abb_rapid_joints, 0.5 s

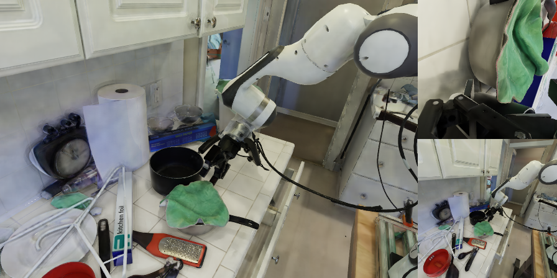R joints -4 37 -14 -108 70 109 -52, 600 21 73, 12 81 -57, 8 57 82, 88. Camera 320 565 602, 39 -76 -52, -86 -50 8
MoveAbsJ [-3.7,37.0,-14.2,-108.0,69.7,108.6,-51.6], vmax, fine, tool0;
g_MoveTo 88.0;

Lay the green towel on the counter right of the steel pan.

MoveAbsJ [-3.7,36.2,-14.3,-108.6,69.5,108.6,-51.5], vmax, fine, tool0;
